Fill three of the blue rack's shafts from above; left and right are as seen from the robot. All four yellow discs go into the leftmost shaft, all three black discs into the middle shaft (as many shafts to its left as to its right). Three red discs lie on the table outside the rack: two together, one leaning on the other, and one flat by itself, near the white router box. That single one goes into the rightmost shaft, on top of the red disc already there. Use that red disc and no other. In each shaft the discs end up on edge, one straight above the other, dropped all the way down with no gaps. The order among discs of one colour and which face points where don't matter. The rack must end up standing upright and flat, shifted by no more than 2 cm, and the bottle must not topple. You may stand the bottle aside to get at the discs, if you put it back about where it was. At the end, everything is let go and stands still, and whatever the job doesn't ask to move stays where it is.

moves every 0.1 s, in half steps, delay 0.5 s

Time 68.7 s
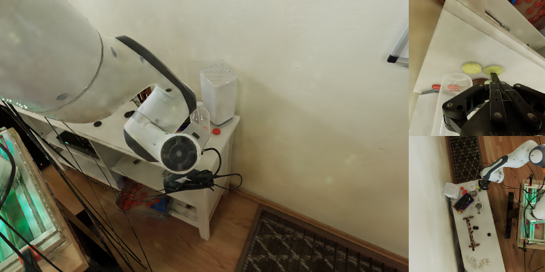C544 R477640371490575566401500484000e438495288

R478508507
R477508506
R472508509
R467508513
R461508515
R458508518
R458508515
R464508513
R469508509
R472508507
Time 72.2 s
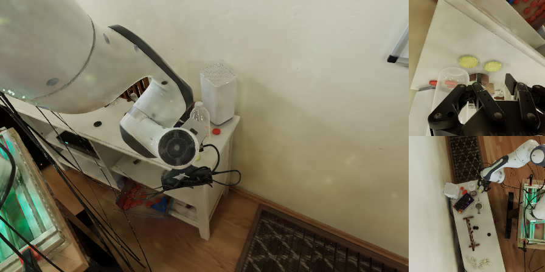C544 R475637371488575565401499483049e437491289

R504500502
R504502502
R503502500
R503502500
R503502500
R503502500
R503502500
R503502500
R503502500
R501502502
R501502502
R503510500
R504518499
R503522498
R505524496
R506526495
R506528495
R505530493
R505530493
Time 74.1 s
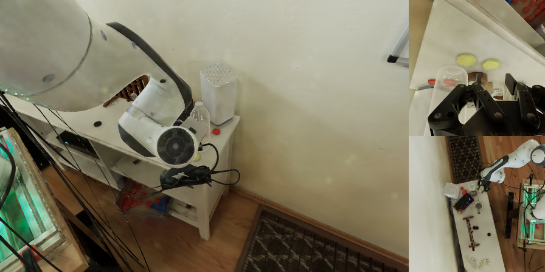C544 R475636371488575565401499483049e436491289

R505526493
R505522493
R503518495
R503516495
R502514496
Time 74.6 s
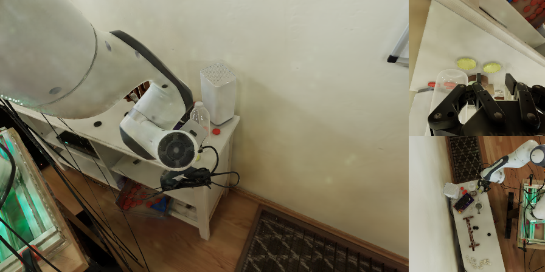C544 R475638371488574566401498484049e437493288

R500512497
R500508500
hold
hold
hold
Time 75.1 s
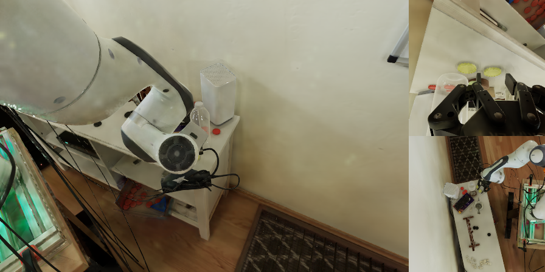C544 R475640371489575566401499484049e437495288

hold
hold
R500498497500500500460
R500496497500500500460
R499498498500500500460
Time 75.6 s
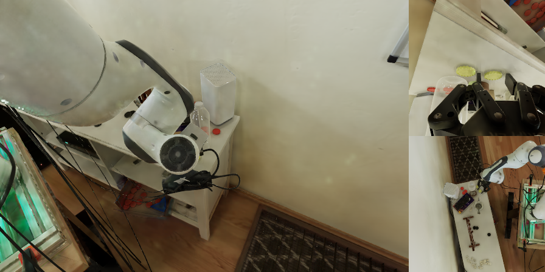C544 R475642371488575565401499483049e438496289

R499500498500500500465
R499500498500500500470
R499500498500500500470
R499500498500500500470
hold
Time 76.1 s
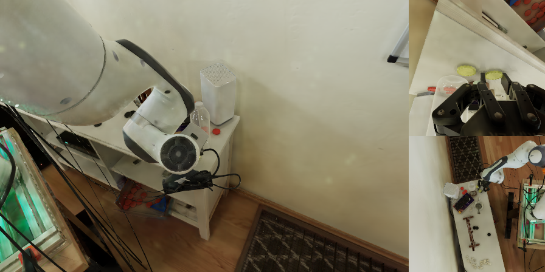C544 R476641371488575565401500483033e438496289

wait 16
R495486497499498498490
R492472493496496498490
R481442489491488495490
R470412488487480493490
R454384490480468488490
R439366494474460487490
R426362503472456487490
R419366508469454486490
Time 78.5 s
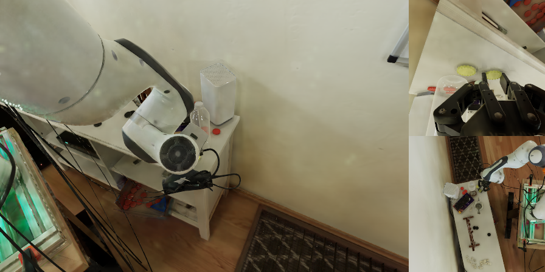C544 R475641370488576564402500482030e437493289

R416376513469454486490
R417386514469454486490
R421394522468456485490
R426398525469456484490
R430402535471456482490
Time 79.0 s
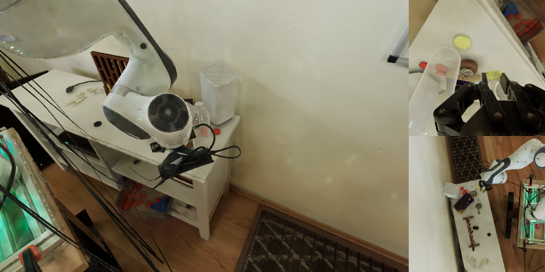C544 R470625369485583554408508462030e430475296

R434406542471456480490
R440410550473458478490
R443414557474458477490
R447416565476458476490
R449420571477458475490
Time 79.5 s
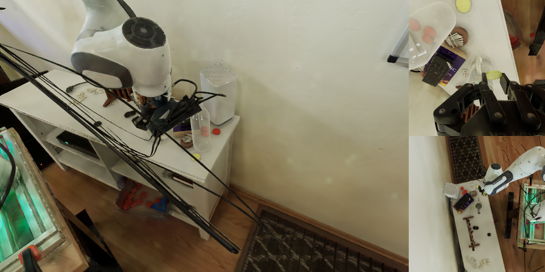C544 R458608375482592535425510435030e415454313

R453426573480462475490
R457434572480464475490
R465448556484472480490
R467452559485474481490
R468452566488472481490
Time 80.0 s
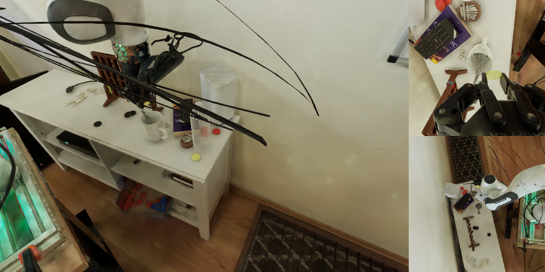C544 R449594387488597519450510414030e397444326

R472456565490476485490
R469454573492474483490
R468454579492472481490
R469458573492476483490
R464458577494476482490
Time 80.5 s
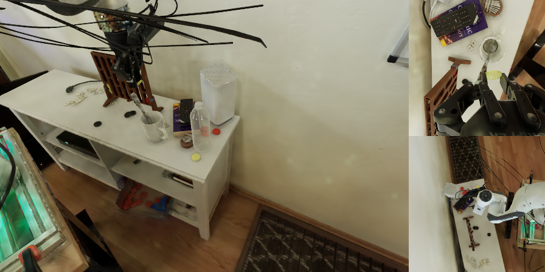C544 R443584400500600509474509404030e383440332

R462458581495474481490
R466462573495476484490
R460464575496474482490
R455464579498472481490
R460470569498476484490
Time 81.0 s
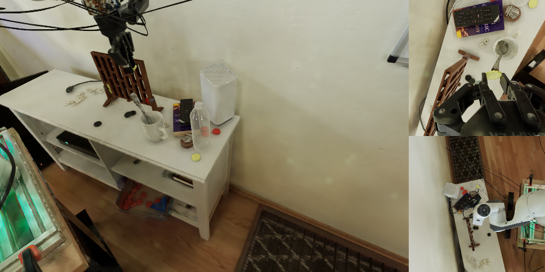C544 R437578413510599507495508400030e379440334

R451472574500474484490
R444474577502472483490
R449478568502476486490
R442480571503474488490
R436482574504470486490
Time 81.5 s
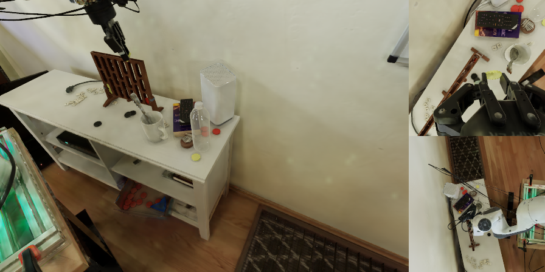C544 R431573425521597509517505402030e377440335

R444484565505476491490
R435486566508472491490
R428486570510468490490
R439488561511474491490
R429490561511472491490
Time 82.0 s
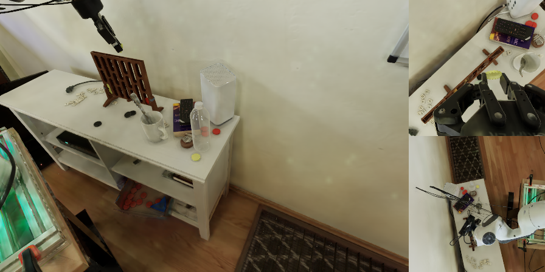C544 R423570435530594514538501407030e376440337

R423492564513468490490
R437492555511476494490
R429494556513472494490
R426494558516466495490
R442496549513474497490
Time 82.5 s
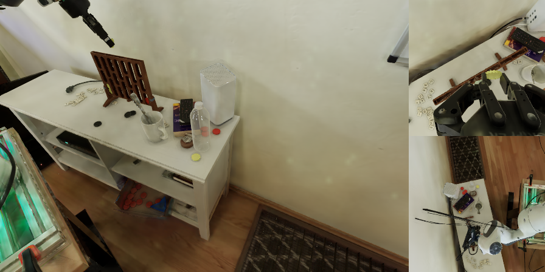C544 R412569444534591522557499418030e376440338

R439500546514474499490
R442500546514472499490
R445500543514474499490
R450504540516474500490
R456504537517472502490
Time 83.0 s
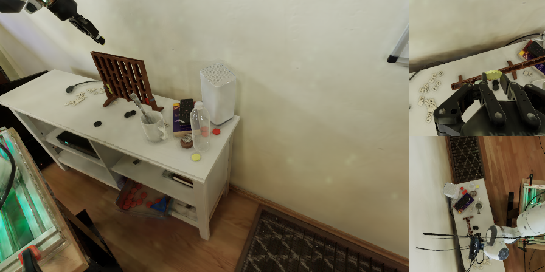C544 R400569451535587535574497433030e378441340

R462504535515474503490
R472508529512486506490
R480508529509494508490
R481508528509500508490
R484508528508502507490
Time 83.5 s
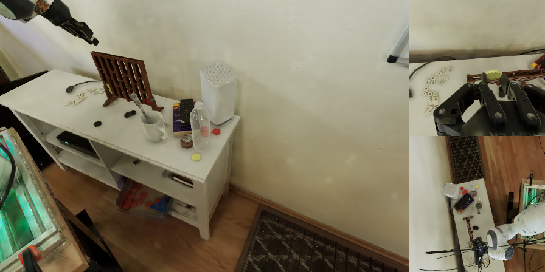C544 R392571454531583546586496449030e382442342

R487508526507504505490
R490506526507504505490
R493500526507506505490
R493494526505506503490
R494490525505506503490
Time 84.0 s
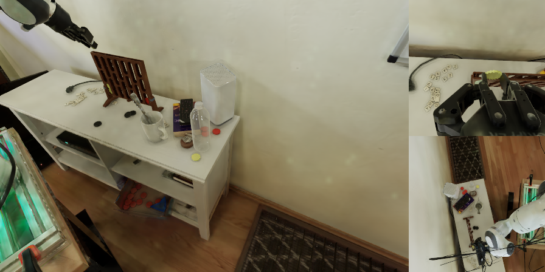C544 R389574455526581552591497459030e387444344

R493490526507506502490
R493490523507506502490
R493492521504504502490
R496494514
R501498507
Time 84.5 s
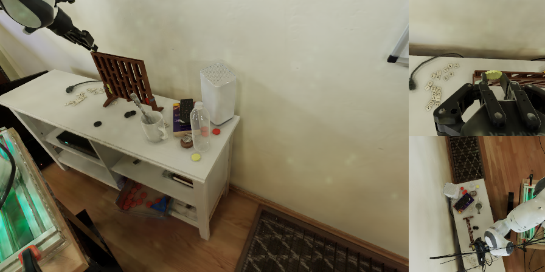C544 R389577455525582552591498459030e390446345

hold
hold
hold
hold
hold
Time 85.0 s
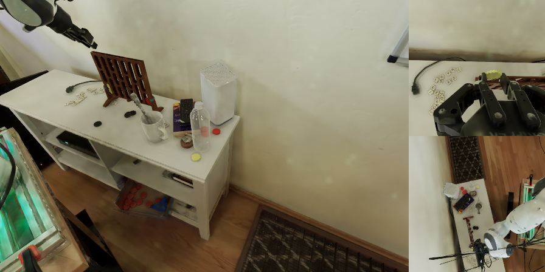C544 R388575458525580554591500458030e390446346

R498504497
R499510496
R499512496
R498510497
R498508497
R499504498
hold
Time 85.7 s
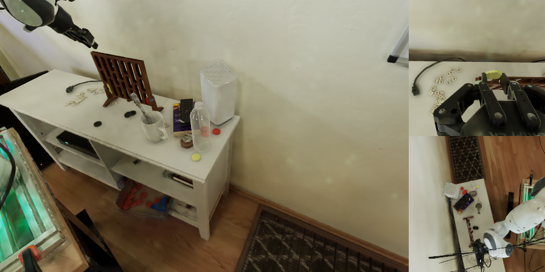C544 R388575459525581554590500457030e391446346

hold
hold
R502504499
R500508500
R500512500
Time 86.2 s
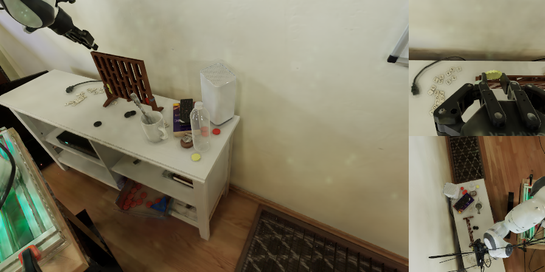C544 R388577458525581553590500456030e391447347

R500514500
R498514501
R498514501
R498514501
R498512501
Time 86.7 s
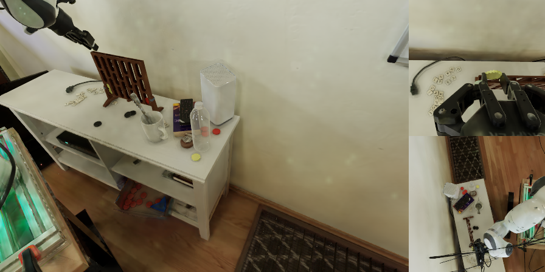C544 R388577458526581553590500457030e392447347

R497508502
R497506502
R497506502
R498506501
R498506501
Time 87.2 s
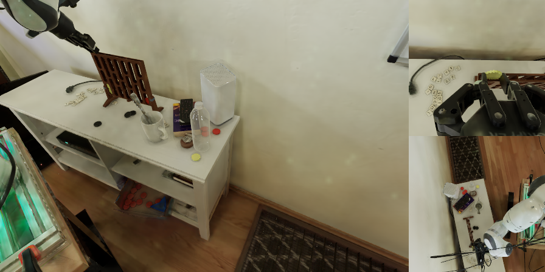C544 R388580458526581553590500457030e393448348

R498506501
R498506501
R497506500
R497506500
R496506498
R496506498
R496506498498500501519
R496506498498500501519
R496506498498500501519
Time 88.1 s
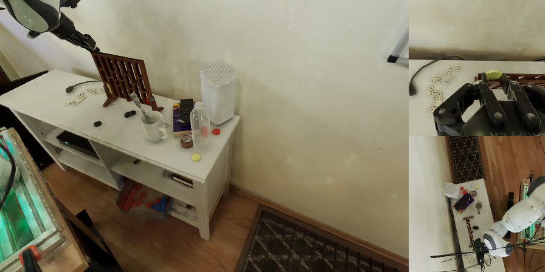C544 R388580458526580554590500457030e394449348

R496506498501500502511
hold
hold
R499502496
R499502496
R499502496
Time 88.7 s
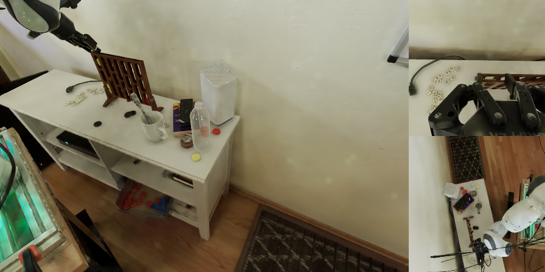C544 R388580458526580554590500457048e394449349

R499502496
R499502496
R499502496
R499502496
R499502496
R499502496
R499502496
R499502496
R499502496
R499502496
R499502496
R501494494497506502500
R505486493494512502500
R514474486491522505500
R524462479488528504500
R544454468487536503500
R559448456487540503500
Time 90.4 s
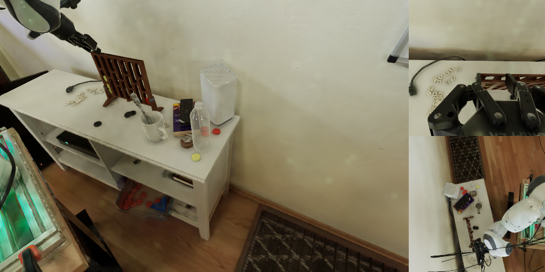C544 R388580458526580554590500457049e394449349

R573454440485544504500
R581460428485546504500
R585468420487546506500
R585476417488546507500
R562482433490532503500
